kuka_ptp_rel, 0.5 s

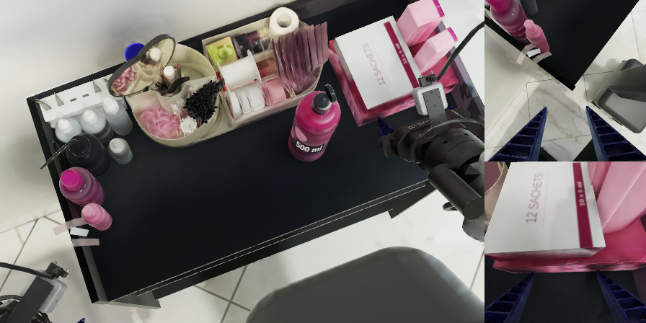R joints 1 -60 35 -107 7 32 -19, 367 -346 26, 73 1 -68, 1 -100 -1, 86. L joints -1 108 -38 -136 61 19 86, 242 278 145, 30 -37 -88, -78 -63 0, 55. Camera 142 40 1140, 21 -8 -97, -36 -93 0

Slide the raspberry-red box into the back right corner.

R: PTP_REL {A1 -10.44, A2 0.94, A3 4.07, A4 7.69, A5 -7.30, A6 -0.81, A7 -3.17}
R: GRIP(84.9)
L: GRIP(55.8)
